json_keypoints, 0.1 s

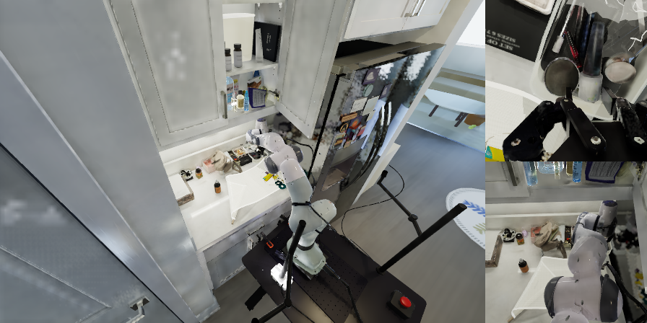R 687 -355 51, -1 -6 -100, 22 -97 5, 46. Camera -170 600 1099, 56 -49 -66, -66 -75 0
{"arm": {"points": [688.0, -348.7, 170.5, 679.4, -323.4, 48.9, 693.7, -387.5, 52.4]}}

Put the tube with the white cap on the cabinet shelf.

{"arm": {"points": [693.0, -354.3, 161.1, 686.8, -329.4, 39.4, 702.0, -392.6, 43.1]}}
